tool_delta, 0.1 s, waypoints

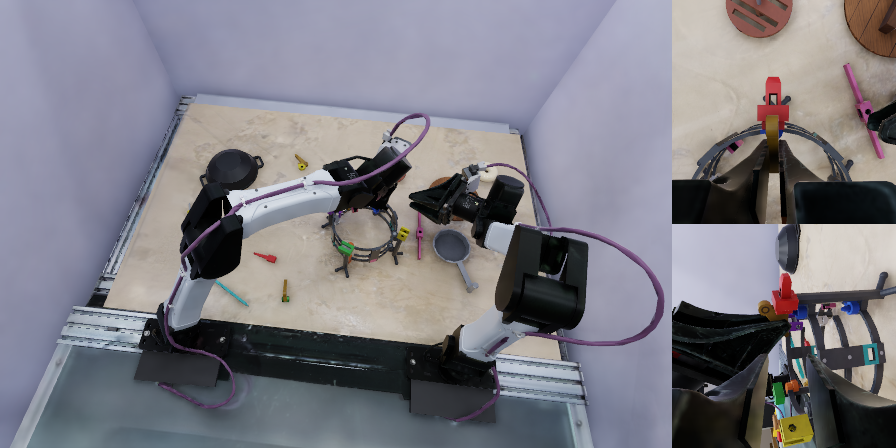R 210 716 453, -77 21 60, 23 97 -5, 31. L 121 722 471, 35 69 63, 88 -1 -47, 8. Camera 864, 2 88 47, 100 -2 0

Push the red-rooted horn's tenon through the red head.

R501500500500500499501 L500500499500499500526
